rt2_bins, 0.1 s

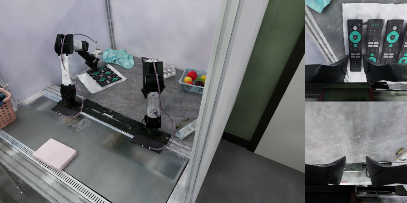R 204 -192 90, 16 -3 -99, -18 -98 0, 69. L 420 440 34, 50 -24 -83, -44 -90 -1, 52. Camera -712 -644 902, 70 33 -64, 43 -90 0

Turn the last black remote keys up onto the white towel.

0 128 128 128 128 128 128 55 129 128 136 130 124 128 87
